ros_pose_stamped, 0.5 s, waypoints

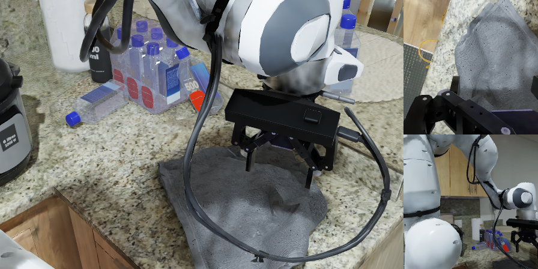R 433 -72 215, -2 0 -100, -13 99 0, 85. Camera -97 -258 701, 69 42 -60, 52 -85 0
pose: {position: {x: 0.4331, y: -0.0719, z: 0.2146}, orientation: {x: 0.065, y: -0.998, z: 0.000, w: 0.011}}
gripper: {position: 0.0852}

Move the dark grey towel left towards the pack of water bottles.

pose: {position: {x: 0.4825, y: -0.1206, z: 0.1557}, orientation: {x: 0.123, y: -0.990, z: -0.069, w: 0.012}}
gripper: {position: 0.0858}
